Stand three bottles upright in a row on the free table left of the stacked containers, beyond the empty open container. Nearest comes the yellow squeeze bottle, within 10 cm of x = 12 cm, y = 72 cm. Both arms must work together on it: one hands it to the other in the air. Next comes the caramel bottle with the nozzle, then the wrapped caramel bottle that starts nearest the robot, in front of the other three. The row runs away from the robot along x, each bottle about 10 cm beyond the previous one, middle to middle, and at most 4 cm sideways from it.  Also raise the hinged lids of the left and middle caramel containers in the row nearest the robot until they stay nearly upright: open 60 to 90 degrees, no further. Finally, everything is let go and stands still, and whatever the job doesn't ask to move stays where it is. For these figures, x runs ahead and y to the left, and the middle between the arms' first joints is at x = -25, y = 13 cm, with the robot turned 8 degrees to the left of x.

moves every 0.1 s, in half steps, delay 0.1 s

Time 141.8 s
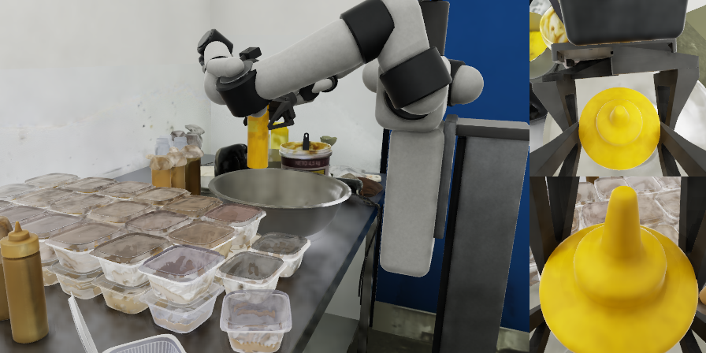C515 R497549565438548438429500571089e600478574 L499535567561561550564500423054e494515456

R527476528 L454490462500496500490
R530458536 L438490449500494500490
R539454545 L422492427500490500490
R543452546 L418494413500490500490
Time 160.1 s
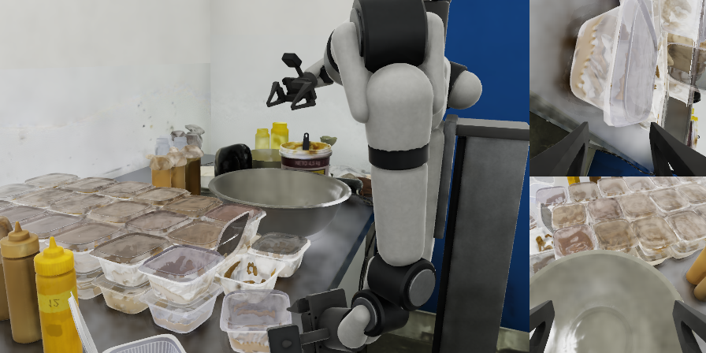C515 R512537581438548438429500571089e605468566 L513606421447539575485408537045e535495383

L488498512
L493496505
L493494505
L493492505
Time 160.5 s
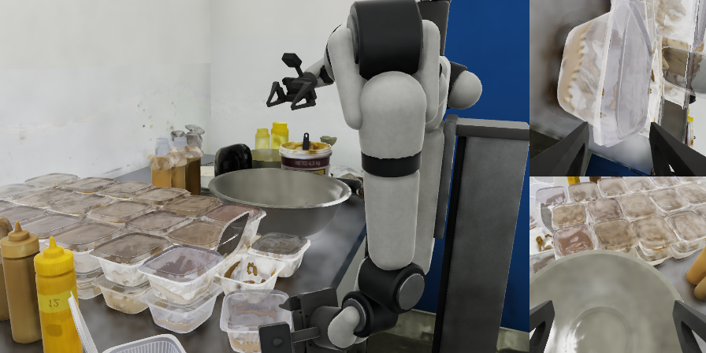C515 R512537581438548438429500571089e605468566 L511606423446537576486407535045e534496383

L495492505
L497492505
L496492503
L496492501
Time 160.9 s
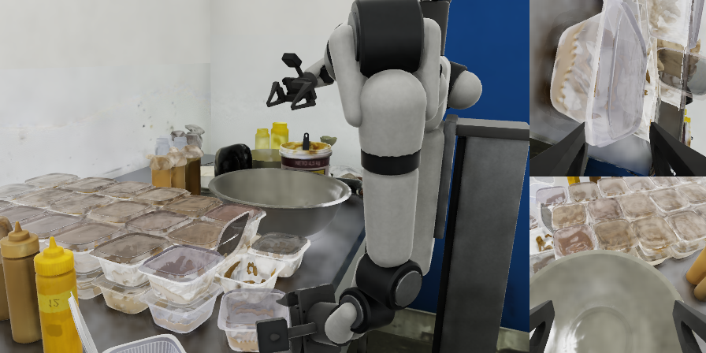C515 R512537581438548438429500571089e605468566 L510604424445536576487407535045e534496383

L498492502
L500490502
L501488504
L501484504
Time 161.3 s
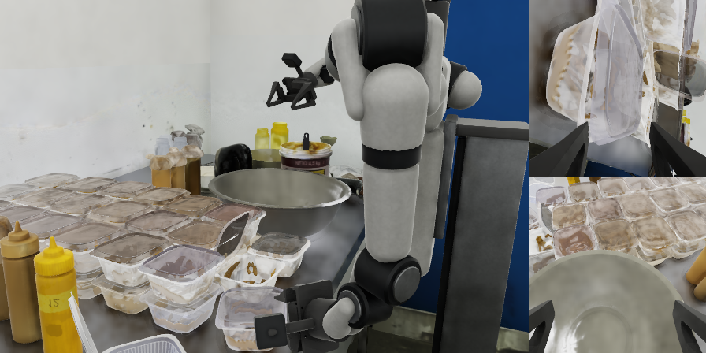C515 R512537581438548438429500571089e605468566 L509603424445536576487407535045e535494383

L501480504
L500490502
L502502502e492496503
L501508504
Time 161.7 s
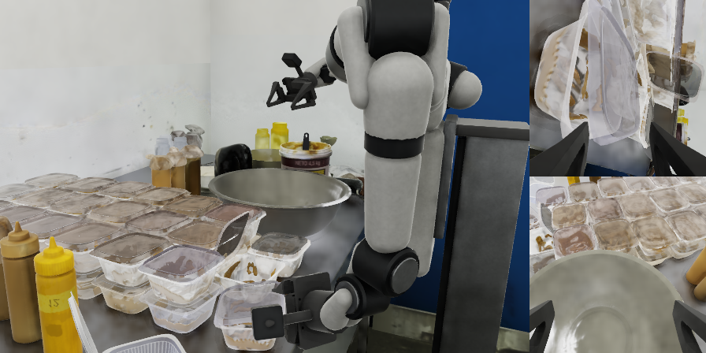C515 R512537581438548438429500571089e605468566 L508600425445535576488407535045e536492383

L505508505
L501508504
L495508507
L495496507496502501500
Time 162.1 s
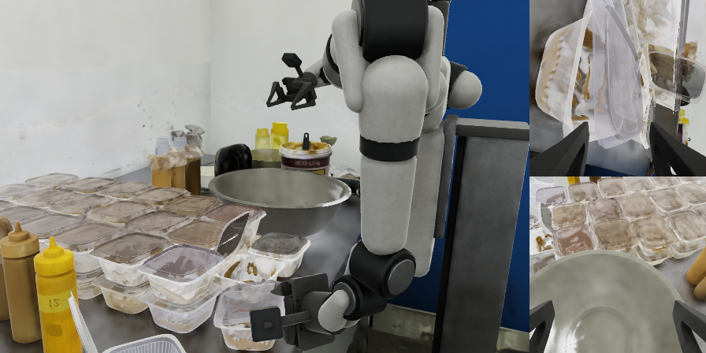C515 R512537581438548438429500571089e605468566 L508601425446536576487407535045e535492384

L493484507
L491462507496504503500
L488446502496506503500
L484442504495506505500
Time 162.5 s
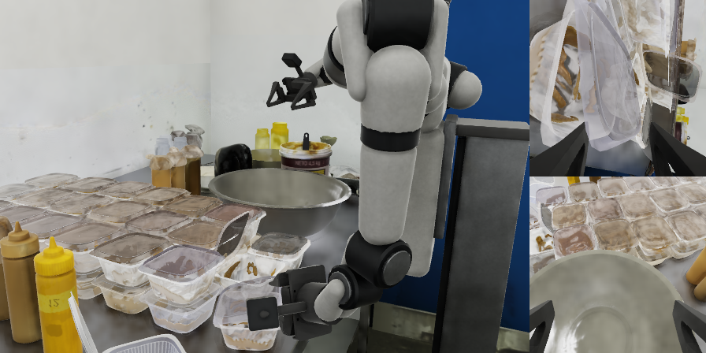C515 R512537581438548438429500571089e605468566 L507597427447536577488407536045e537488384

L479444507495506507500
L470450513495506509500
L462456514495506509500
L468468513495504507500e508476511
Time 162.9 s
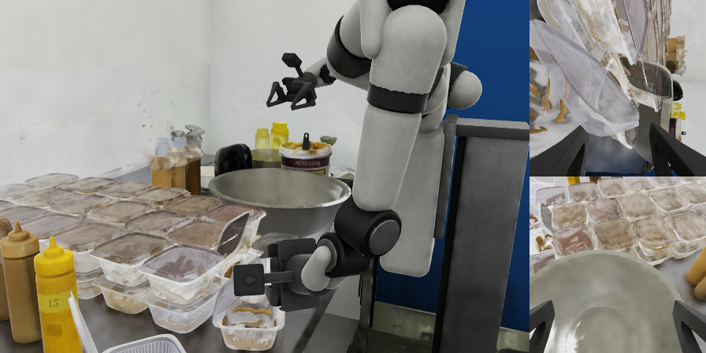C515 R512537581438548438429500571089e605468566 L502586429448535578494408538045e542480386

L475480510495504505500e501484508
L486492504
L490494503496502501500
L491492505
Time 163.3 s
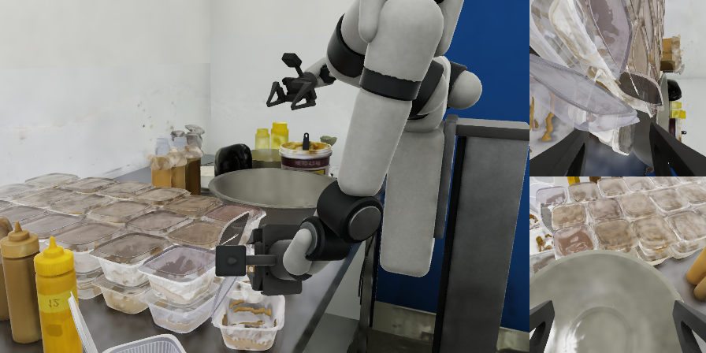C515 R512537581438548438429500571089e605468566 L497582431449535579498408539045e543477388

L491494505496502501500
L489494506
L489494506496502503500
L488494504
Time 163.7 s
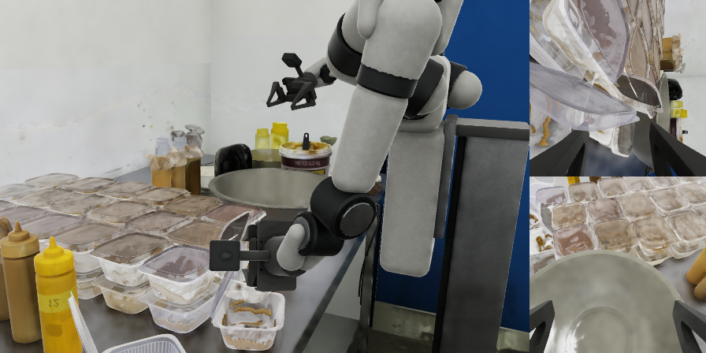C515 R512537581438548438429500571089e605468566 L495581432450535579499409540045e543476388

L492496503
L496498503
hold
hold
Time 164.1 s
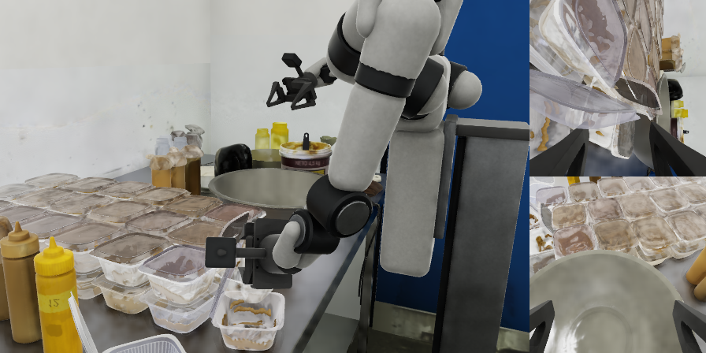C515 R512537581438548438429500571089e605468566 L494581432450535579500409541045e543476388

hold
L516502498498500498506
L531502491498500498506
L552506480498500498531
L559504475500500498529
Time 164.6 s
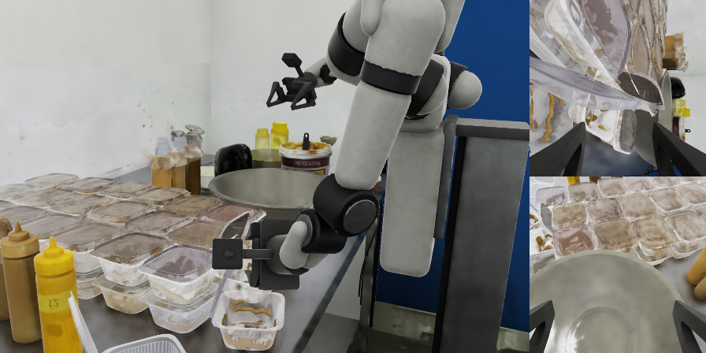C515 R512537581438548438429500571089e605468566 L498581431450537578499409542055e544475388

L551506478500500498528
L535504480496500501515
L516502487496500501508
L507500491
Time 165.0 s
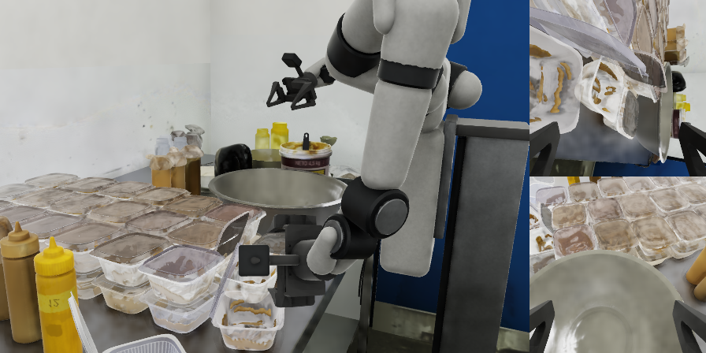C515 R512537581438548438429500571089e605468566 L506582428451538578497409542088e545474389

L503500495
L503500495
L503500495
L503500495
L502500498
L502500498
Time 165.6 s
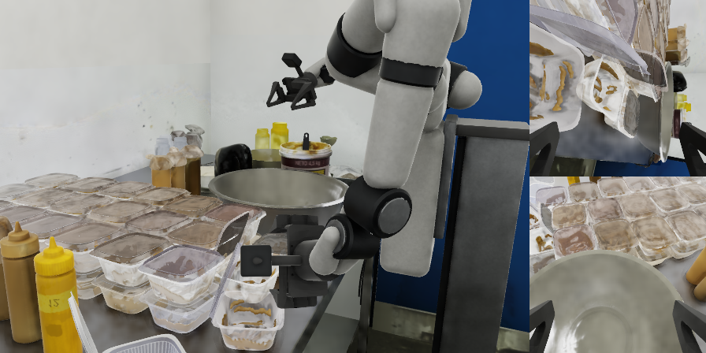C515 R512537581438548438429500571089e605468566 L506582428451538578497409542089e545474389

hold
hold
hold
hold
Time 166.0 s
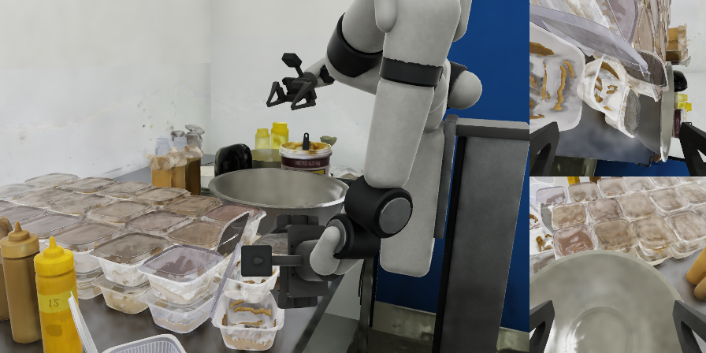C515 R512537581438548438429500571089e605468566 L507582428451538578497410543089e545474389

hold
hold
hold
hold
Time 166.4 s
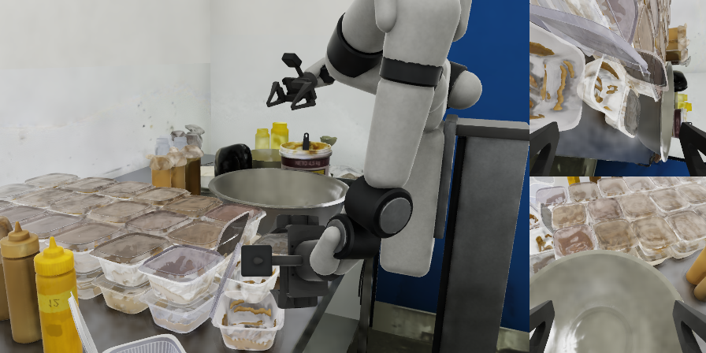C515 R512537581438548438429500571089e605468566 L507582428451538578497410543089e545474389

hold
hold
hold
hold
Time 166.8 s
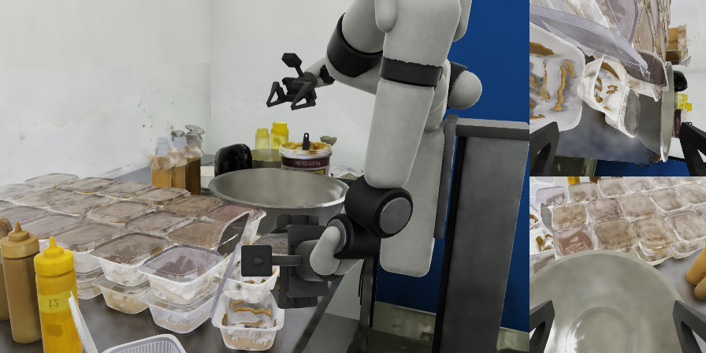C515 R512537581438548438429500571089e605468566 L507582428451538578497410543089e545474389

done
